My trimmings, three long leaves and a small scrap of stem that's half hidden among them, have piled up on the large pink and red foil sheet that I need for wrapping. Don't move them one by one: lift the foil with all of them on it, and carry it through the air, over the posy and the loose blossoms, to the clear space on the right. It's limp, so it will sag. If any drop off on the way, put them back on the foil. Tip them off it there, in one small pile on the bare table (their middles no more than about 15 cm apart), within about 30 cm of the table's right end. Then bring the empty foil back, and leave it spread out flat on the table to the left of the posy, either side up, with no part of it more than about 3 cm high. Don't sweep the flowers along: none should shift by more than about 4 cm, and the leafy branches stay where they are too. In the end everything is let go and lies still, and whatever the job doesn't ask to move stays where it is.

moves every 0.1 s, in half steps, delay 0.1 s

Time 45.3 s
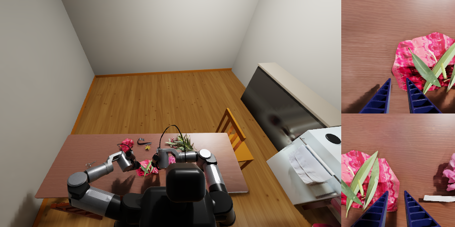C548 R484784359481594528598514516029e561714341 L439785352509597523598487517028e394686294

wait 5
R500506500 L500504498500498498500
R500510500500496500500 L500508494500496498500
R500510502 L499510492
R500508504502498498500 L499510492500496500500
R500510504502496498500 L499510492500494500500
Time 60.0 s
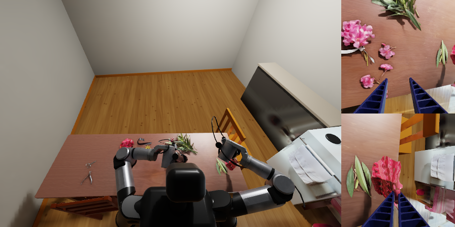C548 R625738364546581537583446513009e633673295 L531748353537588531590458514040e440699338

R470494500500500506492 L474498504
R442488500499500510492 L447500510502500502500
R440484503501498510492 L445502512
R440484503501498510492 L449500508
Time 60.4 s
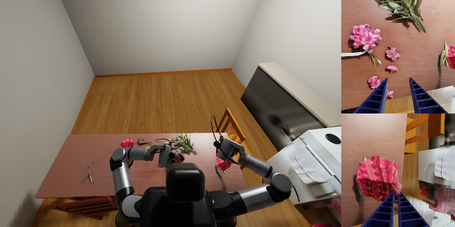C548 R618737364542583536586451512009e632674298 L524748354536588531590459513040e435699336

R434484501499498510492 L443500510500498502500
R438486501499498510492 L447502510
R440486503499500510492 L447502510
R434484503499500510492 L441500511500500502500
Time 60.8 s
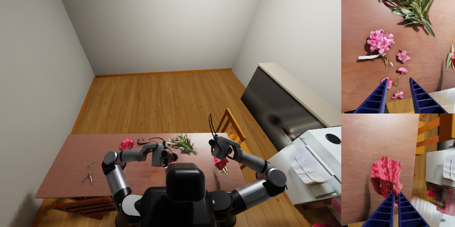C548 R603734363535587535590458513009e629675307 L511748356534588532591460513040e424699330

R440486503501498510492e478486530 L447500510e460510471
R440486501501500510492e476480526 L449500510e460510469
R438486499499502508492 L441502509
R442488502498498506492 L445500512500498502500
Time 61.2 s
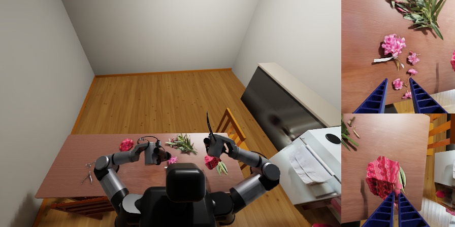C548 R589731364529589536593465513009e624674314 L499748358533589532591461513040e414699323

R440488501499498508492 L447502510
R434488499499500510492e468478528 L443502512
R440490499499500508492e470472520 L445502512500498502500
R442492502499500508492 L445500512
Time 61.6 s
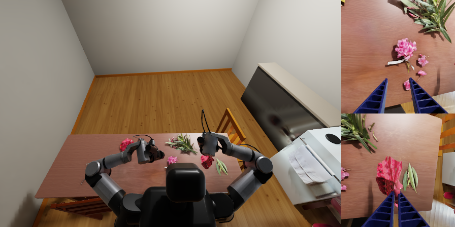C548 R576728363523591535595471513009e617673321 L488749360532589532592463513040e406697315

R434494499499500510492 L441500511
R440494497499500508492 L445502512500496502500
R438494497499498510492e469474514 L445502510e479498466
R432492497499498512492e469470510 L441502509500500502500e475496460
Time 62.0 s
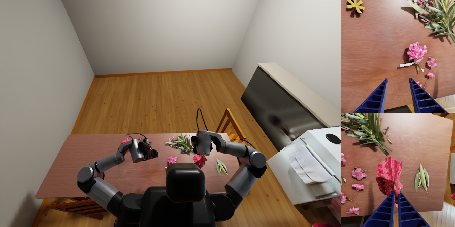C548 R562727363516593534597479514009e610670326 L477749362531590532592464513040e400694307

R444494500499498510492 L443504508
R440498497499498510492 L443504506
R434500495501498512492 L439506505500498502500
R438498495501498512492e473478506 L443506506
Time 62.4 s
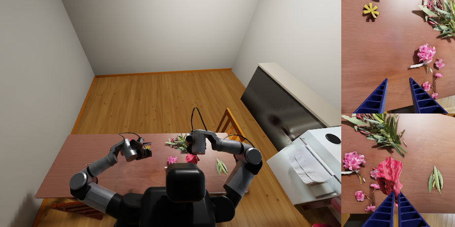C548 R551726362509594534598485515009e605667329 L466749363530590531593465512040e396691300

R438498495499498510492e471476506 L446504502
R436500497499498510492 L438506501
R440502495499498510492 L442506502
R440500495499500510492 L442508500
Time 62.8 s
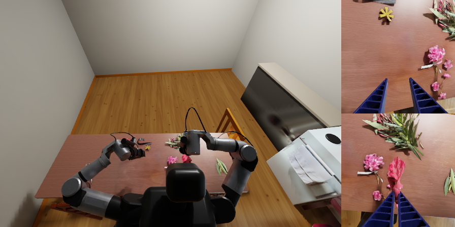C548 R536726361500594534598494517008e597664332 L453750363529590531593466513040e394685291

R432500497499498510492 L438510499
R438498497499498510492 L442510500
R438498497501498510492 L442510496500496500500
R432498497501498512492 L438510493
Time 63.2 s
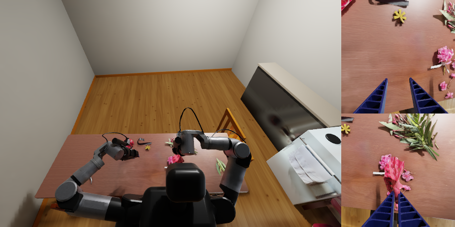C548 R523726360493594533598501518008e590664335 L442752362530590532593465513040e394677284

R438500495501498510492 L440510493
R438500497501498510492 L440514491500498500500
R432500497499498512492 L436514491
R438500497499500510492e463520517 L438514491
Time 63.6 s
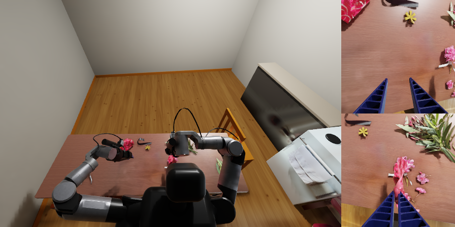C548 R509726359484593533598509519008e582665338 L430754360530590532593465512040e395669280

R438502495501500510492e463524517 L440512491
R433506491499498512492 L436514491500498498500
R440504493499498512492 L440512491
R440504495499498510492 L435512491e504492500
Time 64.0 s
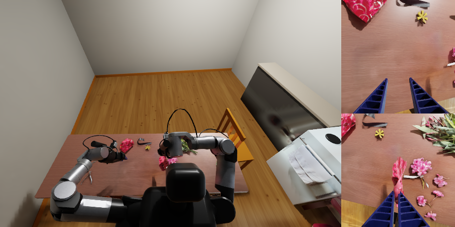C548 R496727357477592533596517520008e574669340 L419756358531589532592463512040e396666278

R434506495499500510492 L429512490
R448506496499500508492e463526509 L440512491
R452508496500500506492e465530509 L443512490
R440510491497500510492 L435514487
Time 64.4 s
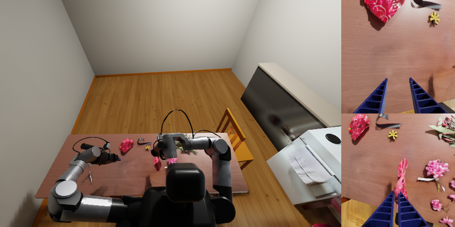C548 R485728356472590532595522521008e567671341 L408758357531589533592464512040e396666278

R450508492497500508492 L445512490
R452510494497502508492 L445512490498496498500
R440512493497500508492 L435514489
R452512494500500506492 L442514492
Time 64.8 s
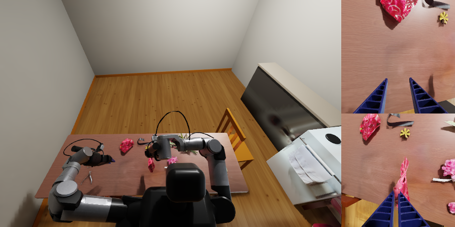C548 R472730354466589530593529520008e559675342 L394760355532589532592463513040e395670279

R452512496499500508492e466524499 L474506496
R440514493499500510492e458530499 L492502497
R453512490498500506492 L498502498
R452510492498500506492 L498502498
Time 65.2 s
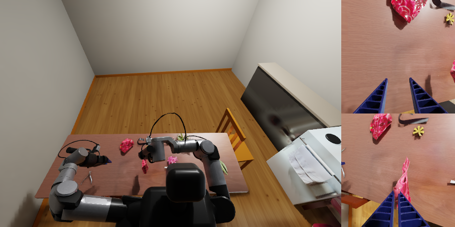C548 R461733352461587529592534520008e551679341 L392761354531589533592463513040e394672279

R438512493497500510492 L498502498
R452512492499500508493 L498502498
R454512496499502508492
R440514493499500510492
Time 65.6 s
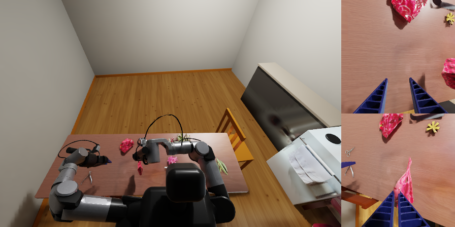C548 R450734351455585528589541519008e545681339 L391761354531589532592463514040e394672279

R454512492
R454512496500502506492
R438514495499502510492
R454514492498500506493
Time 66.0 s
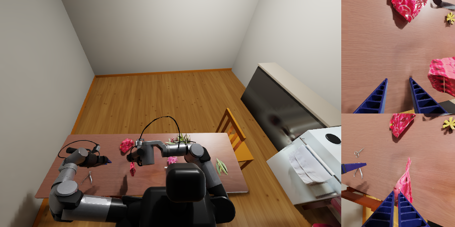C548 R438737348450582527587546519008e538684337 L391761354531589532592463514040e394672279

R456514497498500506492
R440518495497500512492e467504481
R456516495499500508492e477496486
R509524509502502498492
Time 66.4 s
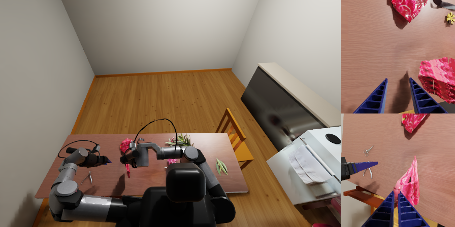C548 R428740347445580526584552518008e533686334 L391761354531589532592463514040e394672279

R539534511501500492492
R553538514501500490492
R555534512501500492492
R557534510503498492492
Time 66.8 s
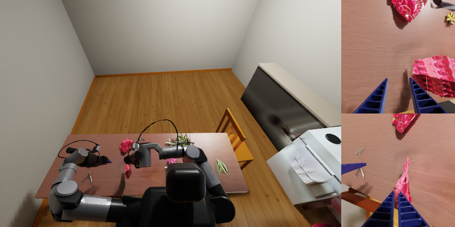C548 R437746349449582526586547518008e538687337 L391761354531589532592463514040e394672279

R557536510501498492492
R555538510501500490492
R555540512501500490492e533496513
R553542510501498490492e529496510
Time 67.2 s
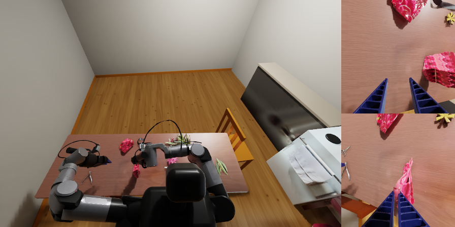C548 R449753352454585526589542518008e545688340 L391761354531589532592463514040e394672279

R553544512501498488492
R548548506501498486492
R548550508501500486492
R545552510501500486492
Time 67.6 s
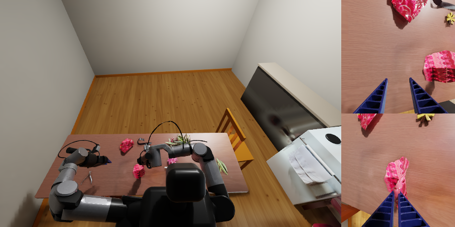C548 R458762354462589527592534519008e549689342 L391761354531589532592463514040e394672279

R547552512501500484492
R545552510501498486492
R541554509501498488492
R541556509501500486492
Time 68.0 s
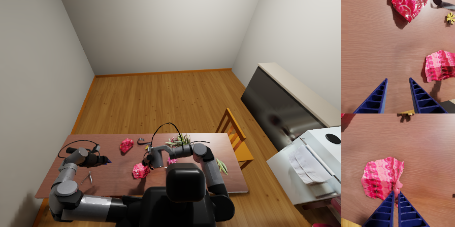C548 R466771356470591527595525520008e550691342 L391761354531589532592463514040e394672279

R540556507501500486492
R536552507501500488492
R532544506501500490492
R526536506501500492492
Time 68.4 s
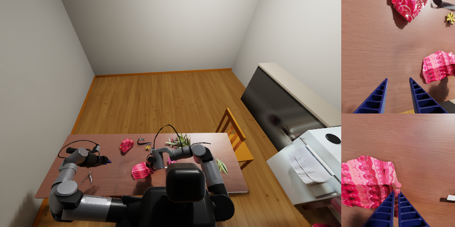C548 R474782357479594528597516520008e551695342 L391761354531589532592463514040e394672279

R516520503
R514516503
R516516505
R518518503
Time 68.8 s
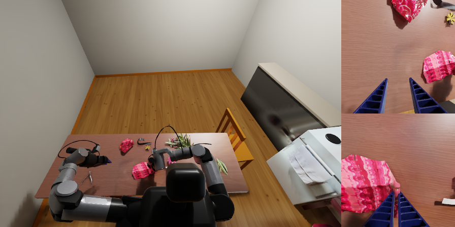C548 R478786358480594528597514520008e552697343 L391761354531589532592463514040e394672279

R514514501
R512512501
R512510501
R512510501
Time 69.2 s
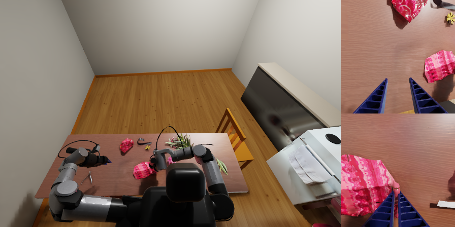C548 R480788358480594528597514520008e554698343 L391761354531589532592463514040e394672279

R510510501
R510510501
R506506500
R504504500
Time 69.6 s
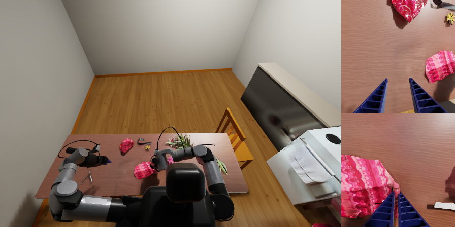C548 R481789359480594528597514520008e555698343 L391761354531589532592463514040e394672279

hold
hold
R502502500500498500524
R502502500500498500524
R502502500500500500517
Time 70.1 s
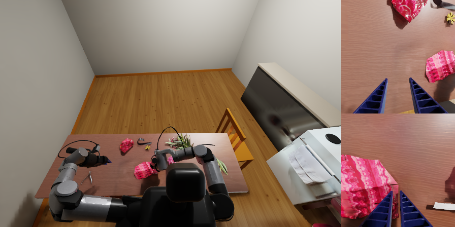C548 R481789359480594528597514521028e555698343 L391761354531589532592463514040e394672279

hold
hold
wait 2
R502486500
R504472500
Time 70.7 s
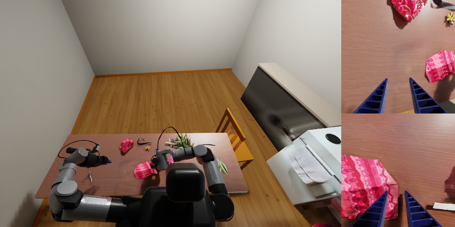C548 R482789359481594528597514520031e556697344 L391761354531589532592463514040e394672279

R510442503
R516422501
R522410506
R526410502
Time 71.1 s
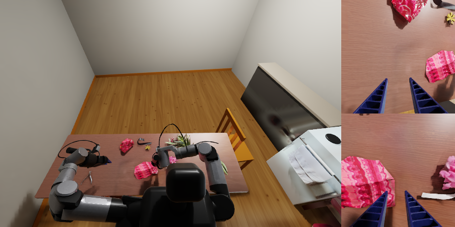C548 R486775359481594527597514520031e560691344 L391761354531589532592463514040e394672279

R514446503e524484502
R498482500e506506500
R496500496
R496498498
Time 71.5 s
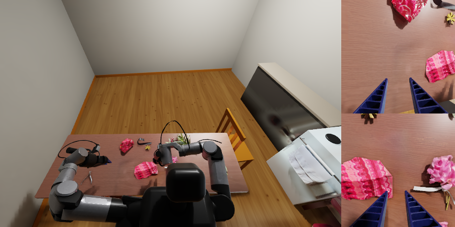C548 R488769360481594528597514520031e564688345 L391761354531589532592463514040e394672279

hold
hold
hold
hold
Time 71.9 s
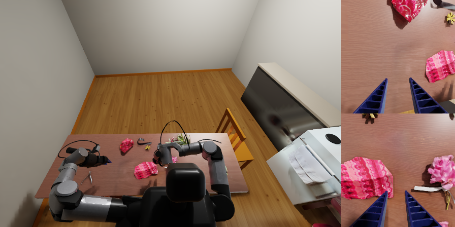C548 R488769360480594528597514521031e564688345 L391761354531589532592463514040e394672279

hold
hold
hold
hold
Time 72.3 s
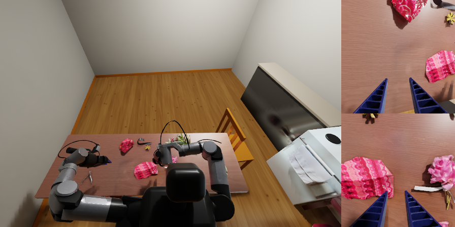C548 R488768360480594528597514521031e564688345 L391761354531589532592463514040e394672279

hold
hold
hold
hold
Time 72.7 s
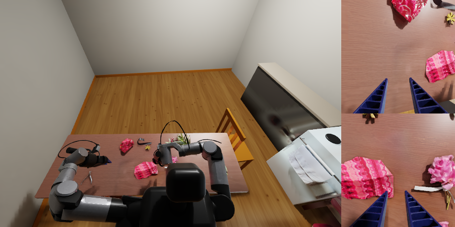C548 R488768360480594528597514521031e564688345 L391761354531589532592463514040e394672279

done
